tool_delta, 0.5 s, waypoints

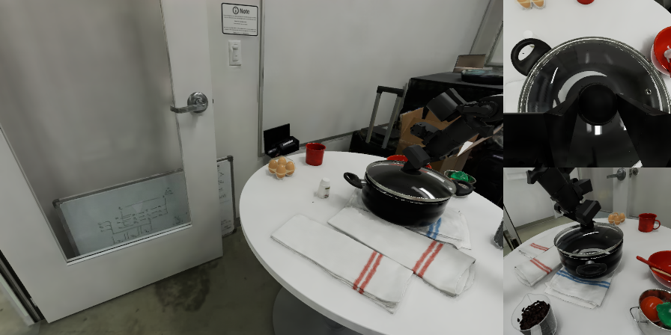R 496 340 666, -24 85 47, 88 -1 47, 40. Camera 510, 0 47 88, 100 -1 0

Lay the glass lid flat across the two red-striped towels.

R515489476500503500460
